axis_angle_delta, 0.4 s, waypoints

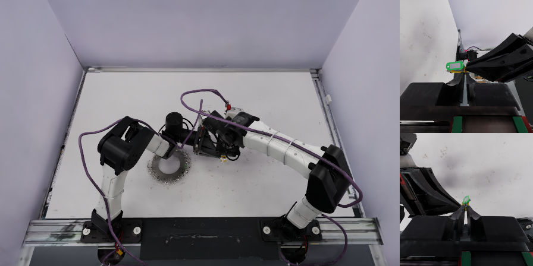R 243 -86 132, 42 -6 -90, -18 -98 -2, 3. L 245 -59 116, -23 -97 -5, -16 -1 99, 3. Camera -172 9 946, 52 0 -86, -1 -100 0

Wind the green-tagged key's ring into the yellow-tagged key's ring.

right position: -0.3 -0.2 -0.1; rotation: -0.25 -0.90 -0.35 3.7; gripper: 0.0
left position: 0.1 1.0 -0.3; rotation: -0.24 -0.97 -0.02 14.7; gripper: 0.0
